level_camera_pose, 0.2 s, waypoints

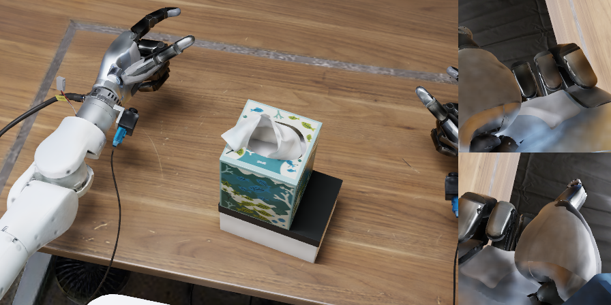R 319 884 703, -72 -11 69, -61 -39 -69, 95, tips -32 -116 241, -31 -228 239, -3 -143 149, 20 -140 146, 38 -145 136. L -71 843 778, 92 -21 32, -22 39 89, 95, tips -32 112 242, -35 223 241, -4 148 149, 15 150 144, 34 154 132. Camera 1017, 0 84 55, 100 0 0
R580721426428489569439461431095t500500500i500500500m500500500r500500500l500500500 L482711445592479532478539589095t500500500i500500500m500500500r500500500l500500500

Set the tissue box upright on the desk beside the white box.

R578721423426489566442462428095 L483711442594480528481538590095
